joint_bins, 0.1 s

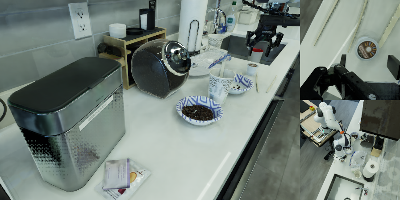R joints -4 28 -21 -97 12 124 4, 617 -257 100, 0 0 -100, 57 82 0, 70. Camera 78 571 401, 75 -38 -54, -45 -89 1

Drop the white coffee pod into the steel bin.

128 131 129 127 129 132 128 202
